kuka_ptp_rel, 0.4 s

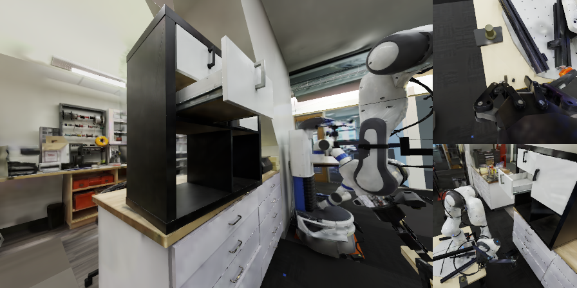R joints -27 18 -28 -156 -20 147 -23, 100 -268 -118, -49 12 -86, 23 97 0, 52. Camera 391 519 265, 56 -82 5, -82 -57 -5

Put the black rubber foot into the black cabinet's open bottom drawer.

PTP_REL {A1 -0.48, A2 2.29, A3 0.67, A4 0.53, A5 0.76, A6 1.66, A7 -0.22}
GRIP(37.3)
